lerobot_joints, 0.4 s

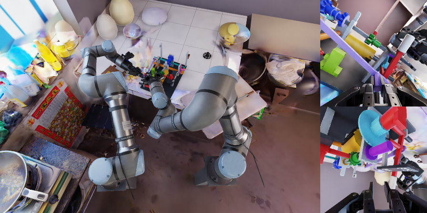R joints -30 -120 -120 27 44 -162, 593 57 175, 91 14 -39, -20 97 -12, 27. L joints -78 -159 -37 -148 49 134, 659 133 70, -57 -79 -21, -73 38 56, 15. Camera -122 18 1068, 47 0 -89, -4 -100 -2
{"right_j1.pos": -30.3, "right_j2.pos": -120.3, "right_j3.pos": -120.4, "right_j4.pos": 26.7, "right_j5.pos": 44.3, "right_j6.pos": -162.0, "right_grip.pos": 30, "left_j1.pos": -77.8, "left_j2.pos": -158.6, "left_j3.pos": -37.3, "left_j4.pos": -147.6, "left_j5.pos": 48.9, "left_j6.pos": 133.5, "left_grip.pos": 18}

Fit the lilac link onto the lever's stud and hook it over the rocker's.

{"right_j1.pos": -30.3, "right_j2.pos": -120.3, "right_j3.pos": -120.4, "right_j4.pos": 26.7, "right_j5.pos": 44.3, "right_j6.pos": -162.0, "right_grip.pos": 31, "left_j1.pos": -77.8, "left_j2.pos": -158.6, "left_j3.pos": -37.3, "left_j4.pos": -147.6, "left_j5.pos": 49.0, "left_j6.pos": 133.4, "left_grip.pos": 35}
